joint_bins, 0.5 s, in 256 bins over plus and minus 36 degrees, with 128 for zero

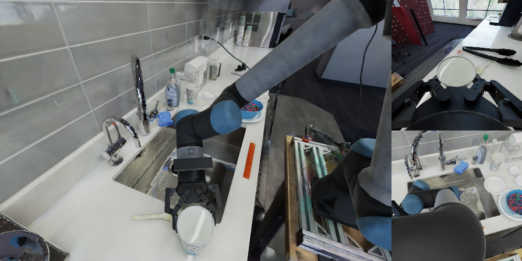R joints -182 -68 120 -102 -46 -139, 380 290 255, -42 72 -56, 86 50 0, 78. Camera 317 475 698, 30 -74 -60, -91 -40 4

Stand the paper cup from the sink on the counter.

126 129 127 130 127 126 255
